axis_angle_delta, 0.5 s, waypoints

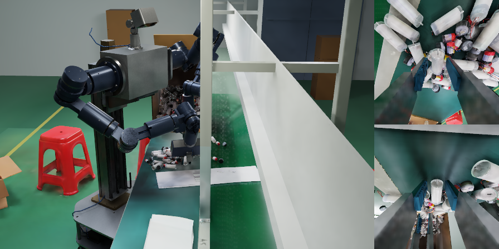R 280 14 20, -38 38 -84, -70 -71 0, 31. L 216 129 54, -1 1 -100, -45 -89 0, 31. Camera 1254 -1414 842, -53 78 -34, 83 56 0

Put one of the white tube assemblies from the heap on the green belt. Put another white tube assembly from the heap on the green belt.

right position: 0.1 0.0 -0.1; rotation: 0.73 -0.65 0.22 0.1; gripper: 1.1
left position: 0.1 0.1 -0.3; rotation: 0.42 -0.28 -0.86 0.4; gripper: 1.0
